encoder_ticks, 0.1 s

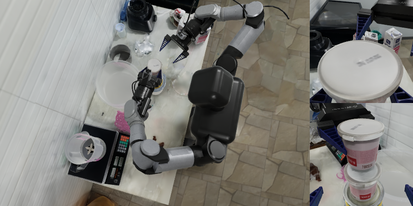R joints 83 -85 -64 -122 -8 -53 -23, 291 -258 375, 49 84 -21, 86 -50 0, 103. L joints 62 169 68 -102 52 -31 42, 342 -167 378, -8 -97 -21, -100 8 0, 66. Camera 215 270 1460, 7 -22 -97, -97 -26 -1
2990,1077,1320,658,1961,1441,1783,103,2755,3968,2818,886,2638,1692,2526,66

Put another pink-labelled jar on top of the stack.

2990,1077,1320,658,1961,1441,1783,103,2769,3979,2824,893,2642,1698,2538,25
